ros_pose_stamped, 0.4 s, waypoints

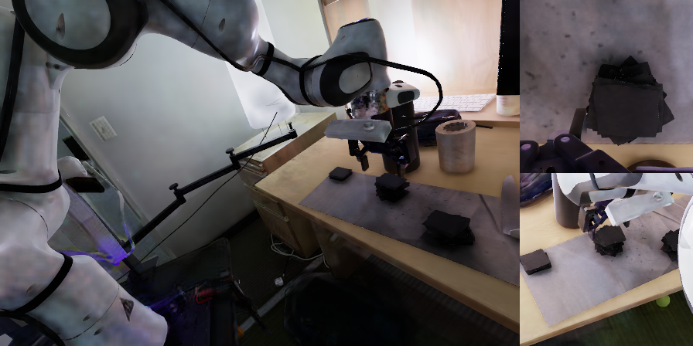R 659 149 73, -3 2 -100, -46 89 3, 88. Camera 387 -373 457, -1 91 -42, 91 -17 -38
pose: {position: {x: 0.6588, y: 0.1489, z: 0.0732}, orientation: {x: 0.238, y: -0.971, z: -0.012, w: 0.012}}
gripper: {position: 0.0878}

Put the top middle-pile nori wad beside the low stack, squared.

pose: {position: {x: 0.6662, y: 0.1450, z: 0.0702}, orientation: {x: 0.243, y: -0.970, z: 0.000, w: -0.001}}
